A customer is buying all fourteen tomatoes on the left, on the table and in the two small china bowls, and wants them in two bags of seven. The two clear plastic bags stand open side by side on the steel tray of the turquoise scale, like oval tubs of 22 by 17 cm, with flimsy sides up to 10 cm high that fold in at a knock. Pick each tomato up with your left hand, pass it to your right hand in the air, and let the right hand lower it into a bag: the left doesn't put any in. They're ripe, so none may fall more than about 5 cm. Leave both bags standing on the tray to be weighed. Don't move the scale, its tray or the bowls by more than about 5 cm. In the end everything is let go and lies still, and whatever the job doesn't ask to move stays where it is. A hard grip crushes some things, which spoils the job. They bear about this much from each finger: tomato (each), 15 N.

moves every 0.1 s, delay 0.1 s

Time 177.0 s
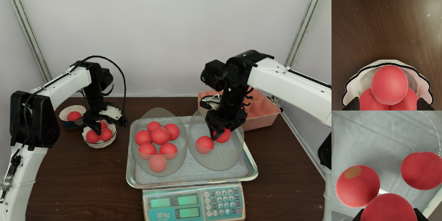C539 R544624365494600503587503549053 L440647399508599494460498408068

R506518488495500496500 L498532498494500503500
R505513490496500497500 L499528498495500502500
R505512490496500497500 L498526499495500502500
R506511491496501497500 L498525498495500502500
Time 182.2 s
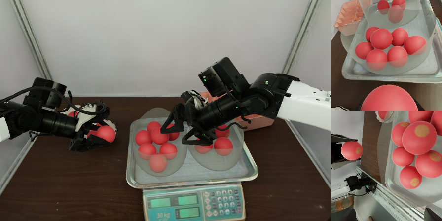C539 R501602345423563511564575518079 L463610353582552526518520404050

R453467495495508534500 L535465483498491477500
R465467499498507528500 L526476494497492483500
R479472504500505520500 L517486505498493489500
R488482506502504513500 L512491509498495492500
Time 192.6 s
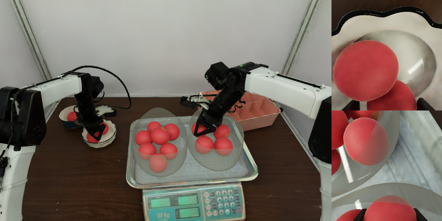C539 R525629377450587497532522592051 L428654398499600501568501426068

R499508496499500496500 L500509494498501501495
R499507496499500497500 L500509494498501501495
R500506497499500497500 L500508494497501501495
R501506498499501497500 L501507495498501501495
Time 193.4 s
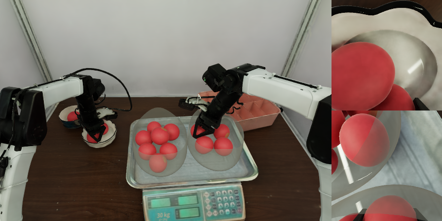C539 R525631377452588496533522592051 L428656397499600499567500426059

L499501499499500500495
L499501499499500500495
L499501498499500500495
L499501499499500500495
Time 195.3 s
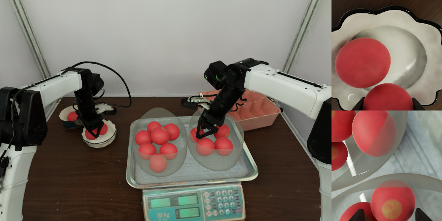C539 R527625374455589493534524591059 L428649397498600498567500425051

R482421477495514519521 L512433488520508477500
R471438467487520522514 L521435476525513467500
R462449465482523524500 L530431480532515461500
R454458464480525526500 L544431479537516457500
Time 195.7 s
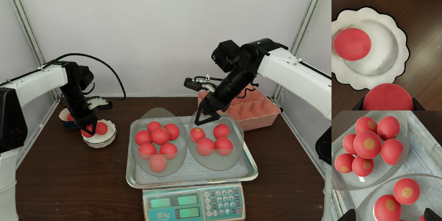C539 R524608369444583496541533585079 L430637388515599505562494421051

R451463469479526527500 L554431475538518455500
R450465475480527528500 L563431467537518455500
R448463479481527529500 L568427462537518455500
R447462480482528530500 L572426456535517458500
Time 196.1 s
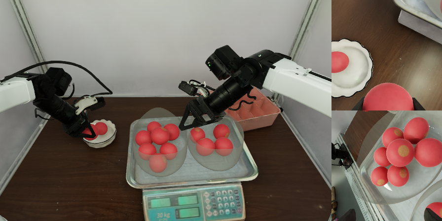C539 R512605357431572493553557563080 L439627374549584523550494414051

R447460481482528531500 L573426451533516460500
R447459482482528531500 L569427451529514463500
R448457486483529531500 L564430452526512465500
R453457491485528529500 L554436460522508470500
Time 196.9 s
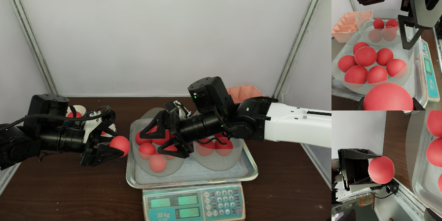C539 R488602341411546507546588512080 L472608344586542528528507404051

R493465508501509514500 L506467502510497488500
R497467509503506512500 L504468503509498490500
R498469507504504510500 L503469503509499490500
R499471506504503510500 L503470502509499490500
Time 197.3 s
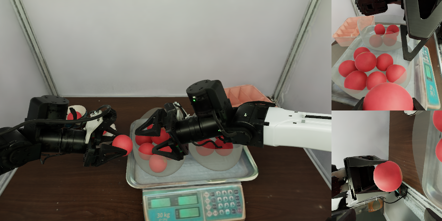C539 R485600341410542510542591505080 L473607344587539530530507405051

R499471505505503509500 L503470502509499491500
R499473505505503509500 L503472502509500491500
R500478504504502507500 L503478502507500493500
R499487502503501504500 L503486502505500495500
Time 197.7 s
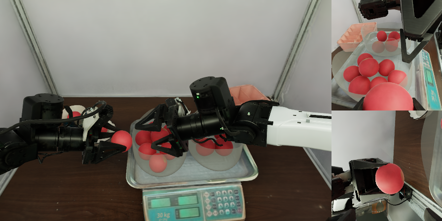C539 R485595342408536514537593506080 L473602344588534532531510405051

R499497501 L503493501503501498500
R499503501 L502497500
R499504501
R499504500
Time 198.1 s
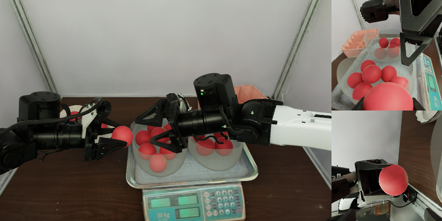C539 R485592342407533515534594508080 L474599345589529534531512406051

R499504500
R499504500
R499504500
R499504500
R499504500
R499504500
R499503500
R499503500
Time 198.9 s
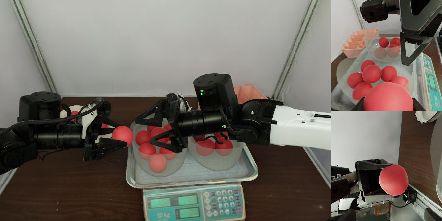C539 R485592342407533515534594508080 L474599345589530533531512406051

R500502500
hold
hold
hold
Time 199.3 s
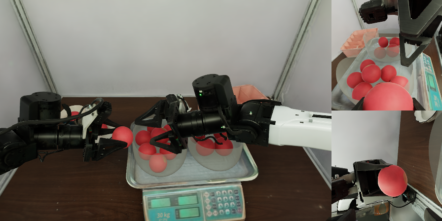C539 R485593342407533515535593508080 L474600345589530533531512406051

hold
hold
hold
hold
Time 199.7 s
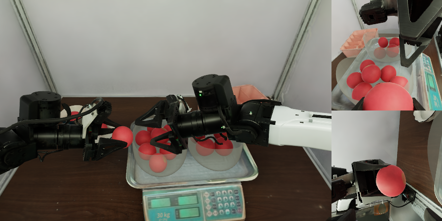C539 R485593342407534515535593507080 L474599345590530533531512406051

R500498500
R492504502
R484509503
R470516505500500501495
R458516506501500502495
R457509506502500504495
R461501506502500505495
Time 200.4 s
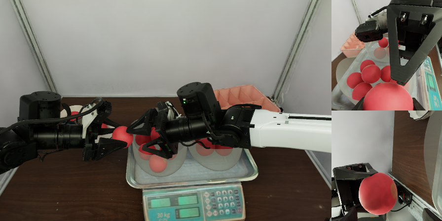C539 R477602344408538514539592506075 L474599345589530533531512406051

R473495505502501505495
R480494504501501504495 L500497500
R488493502500501504495 L500497500
R492492501500501504495 L500497500
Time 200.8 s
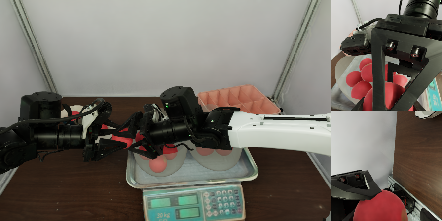C539 R470604345408537514538592508070 L474600344589531533531511405051

R495492500500501504495 L500497501
R495492500500501504495 L500497501
R496493500500501503495 L500497501
R496494500500501503495 L500497501
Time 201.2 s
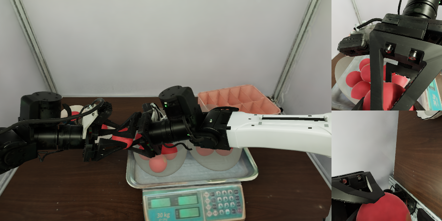C539 R469603345408536514537593508063 L474600344589531533531511405051

R497495500500501502495 L500498500
R497496500500501502495
R498497500500500501495
R499498500500500501495
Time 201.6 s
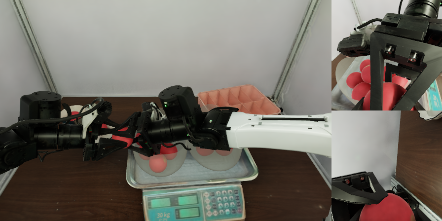C539 R468602345407534515535593508056 L474599345590530533531512406051

R499499500500500500495
R500500500500500500495
R500500500500500500495
R500500500500500500495
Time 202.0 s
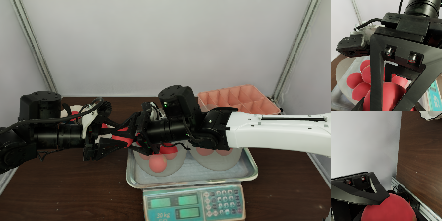C539 R468602345407534515535593508051 L474599345590530533531512406051

hold
hold
hold
hold
L500501500500500500518
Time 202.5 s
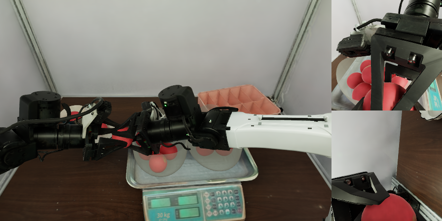C539 R468601345407534515535593508050 L474599345590530533531512406051

L500501500500500500518
L500502500499500500513
L500506500
R501497499 L500508500497500502500
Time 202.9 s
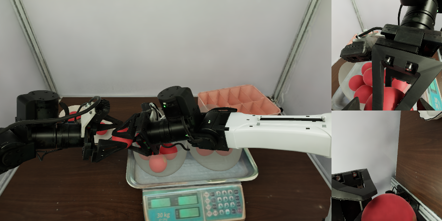C539 R468602345407534515536593508050 L474597344590528533531514406068

R501497499 L500507501498499502500
R509495498 L492505498
R517492497 L483502495
R537491503502501494500 L467504507495496503500
R555489510505502488500 L453508519492493503500
R567490520509503479500 L451521543486489505500
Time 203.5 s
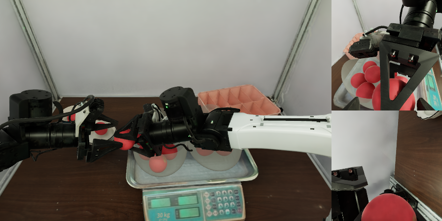C539 R471602345408536515538592507050 L469597345589528536533513407068

R573497531512504472500 L457531556481487506500
R573508535513504466500 L464537565477486506500
R571514535513504463500 L465544568474484507500
R573516533513503461500 L463545568473479507500
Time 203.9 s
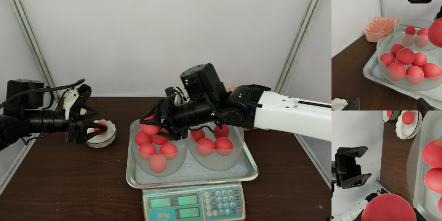C539 R489598354418552524556582513050 L454605365580539545550499413068

R575516533513503460500 L462539567474476507500
R576517534513503459500 L461541567471471509500
R576521535512504458500 L459547567466467510500
R576526535511504456500 L460550558463463511500
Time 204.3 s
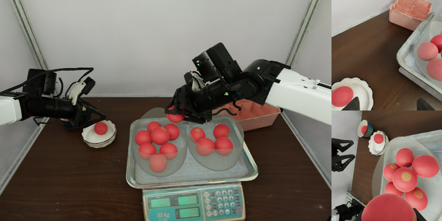C539 R507597366439569537578559519050 L444616388567556550567483428068

R577525535510504456500 L460551550461461512500
R572520532509504459500 L464550535461461512500
R568515530509504462500 L466547527461461513500
R555511522507503470500 L471543513464465512500
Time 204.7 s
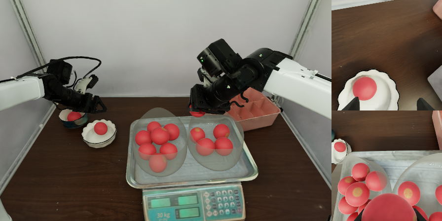C539 R525602377467581548594527519050 L436628406545576547588472460068

R544509516505502476500 L476537503468469511500
R531506510502501483500 L482529492474476509500
R522506506501500488500 L487522488479482507500
R516505503499500491500 L490514486485488505500
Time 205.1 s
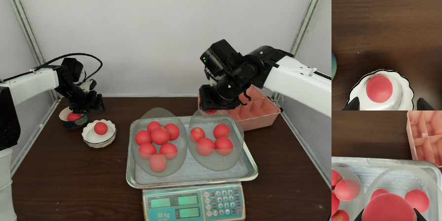C539 R534603381482582554598509519049 L431637412528589536596473492068

R514505502499500492500 L492510487489493504500
R514505502499501493500 L493509488492495504500
R514505502499501494500 L495507491494497504500
R512504502499501495500 L495506492495498504500
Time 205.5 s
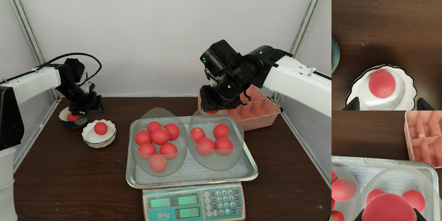C539 R536603382485583554598505520049 L430638410525591532597474500068

R508504501499501496500 L496506492495498503500
R504503500 L497506493496499503500
R501502499 L498505495497499502500
L499503498
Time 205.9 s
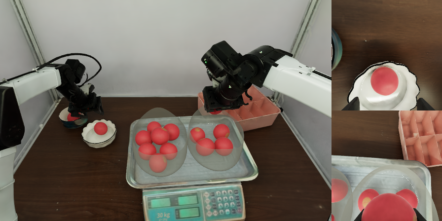C539 R539604382489584554598502518049 L429639409523593530597476502068

R499498500
R498498500
R498498500
R499498500
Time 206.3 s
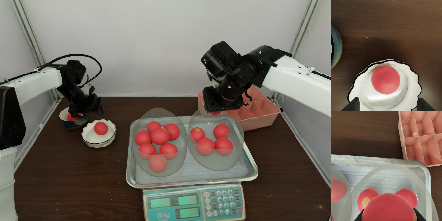C539 R539605382489584553598501518049 L429640408521594528597477502068

hold
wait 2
R499508501 L501507500500494501500
R498517502 L501514500500488502500
R498535506 L503525500499485502500
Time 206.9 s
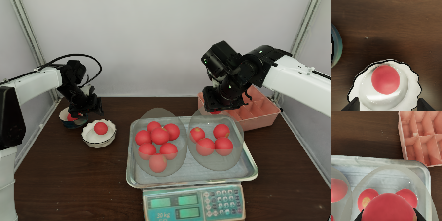C539 R539605382489584553598501519049 L429640408521594528597477504068

R498551509 L503533499499484503500
R498551514 L503531502501488502500
R496542519503500504500 L502530504502492501500
R494529523505499505500 L502528505502495501500
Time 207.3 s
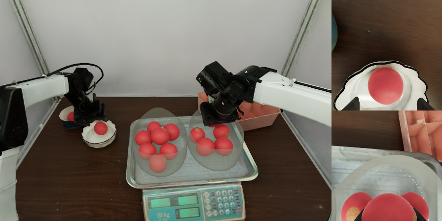C539 R539620383492586550598498518049 L431648407515595528597480516068

R492527522504499505500 L502527504501497501500
R493525516502498503500 L502524503
R494523511 L502521501
R496517506 L501517500
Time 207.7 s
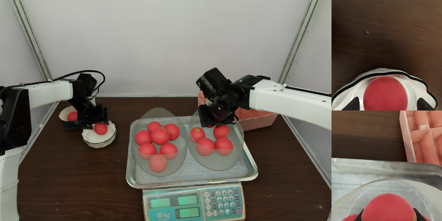C539 R538626389490583554598500517049 L432653408514595529596480519068

R497512503 L500514499
R498511500 L499512498
R499511499 L499511497
R499512499 L499511496499499500495
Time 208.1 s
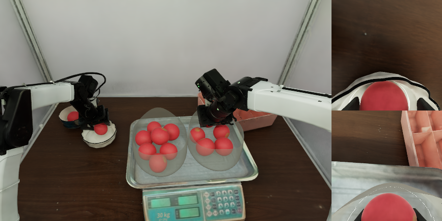C539 R538626390490583555598500518049 L433655409514594530596480519068

R499512498 L499511496499499501495
R500511499 L499511496499500501495
R500508499 L499508497499500501495
R500504500 L499504499500500500495
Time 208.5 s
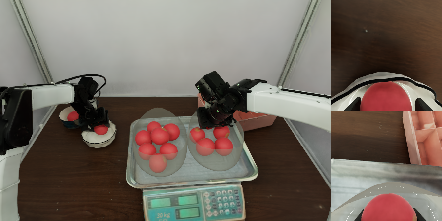C539 R537629390489583554598501519049 L432657408514595530596480519063

R500502499 L499502500501500500495
R500502499 L499501500500500500495
R501501499 L499499500500500500495
R501501499 L500497501501500500495
